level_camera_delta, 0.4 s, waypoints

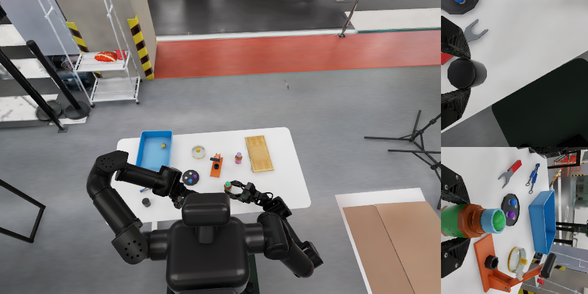R 47 1334 581, -79 38 48, 49 -8 87, 44. L -202 1314 482, 6 100 1, -41 3 -91, 42. Camera 1405, 0 84 54, 100 -1 0

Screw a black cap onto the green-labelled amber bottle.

R500500500500500500456 L496498504502497501458
